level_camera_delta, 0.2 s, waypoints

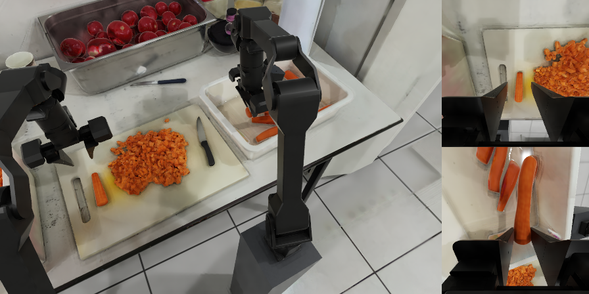R 89 595 542, 9 98 -18, 34 -20 -92, 23. L -342 603 385, 2 100 -2, 88 0 47, 42. Camera 700, 0 82 57, 100 -1 0

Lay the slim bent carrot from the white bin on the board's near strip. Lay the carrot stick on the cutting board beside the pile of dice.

R477464479506498501477 L500500500500500500501
